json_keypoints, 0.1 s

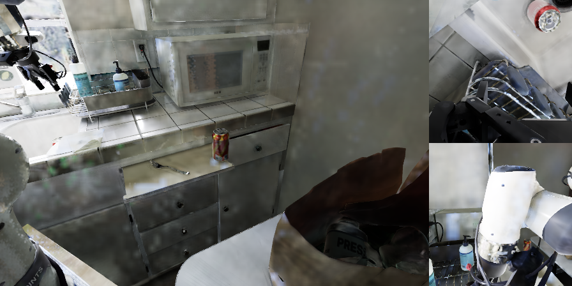R 427 575 364, 27 4 -96, -16 99 0, 88. Camera 1 -410 576, 76 42 -50, 47 -88 -3
{"arm": {"points": [395.3, 570.5, 479.5, 435.7, 521.9, 364.2, 418.8, 628.1, 363.7]}}

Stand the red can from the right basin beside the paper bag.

{"arm": {"points": [386.8, 601.6, 446.9, 422.1, 547.9, 332.1, 416.0, 655.5, 330.5]}}
